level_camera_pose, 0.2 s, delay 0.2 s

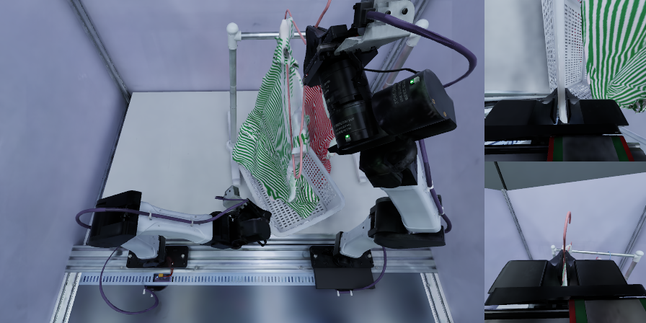R 108 256 385, -19 -34 92, 98 3 21, 4. L 60 840 293, 39 58 71, 63 -74 25, 14. Camera 951, -2 86 51, 100 2 0
R527564346481466592598503521004 L515710323539558571563426525014

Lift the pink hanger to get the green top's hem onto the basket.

R522563346478467592597496522000 L518709322540556573560424525000
